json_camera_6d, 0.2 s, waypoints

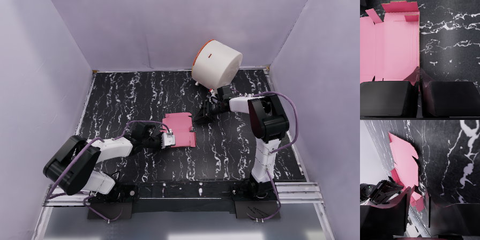R 94 -2 959, -78 21 58, 61 39 68, 30. L -54 132 883, 81 18 55, 6 92 -39, 1. Camera 856, 0 -51 -86
{"right": {"position": [0.094, -0.002, 0.959], "rotation": [0.087, -0.895, 0.438, 0.614, 0.394, 0.684], "gripper": 0.030}, "left": {"position": [-0.054, 0.132, 0.883], "rotation": [0.582, -0.347, -0.735, 0.057, 0.919, -0.389], "gripper": 0.001}}

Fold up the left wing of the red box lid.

{"right": {"position": [0.084, 0.000, 0.965], "rotation": [0.080, -0.883, 0.462, 0.624, 0.406, 0.668], "gripper": 0.030}, "left": {"position": [-0.054, 0.131, 0.883], "rotation": [0.585, -0.348, -0.732, 0.051, 0.917, -0.396], "gripper": 0.000}}
